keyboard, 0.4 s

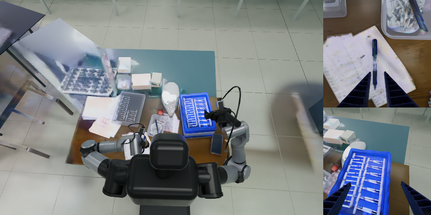R 320 1063 542, -20 57 80, 97 0 24, 103. L -159 1315 381, 6 94 34, 98 0 -18, 29. Camera 1381, -1 89 46, 100 1 0

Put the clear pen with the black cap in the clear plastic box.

L> d1 f7
